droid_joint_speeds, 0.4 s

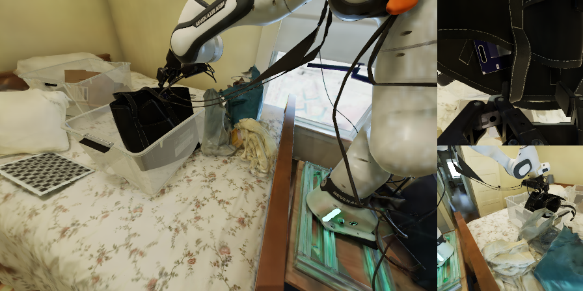R joints -6 26 0 -100 8 159 -11, 789 -86 355, 57 -2 -82, 3 100 0, 55. Camera 256 481 603, 31 -72 -62, -89 -44 6

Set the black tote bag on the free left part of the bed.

[0.01, 0.31, 0.00, 0.22, 0.00, 0.09, 0.02, 0.37]
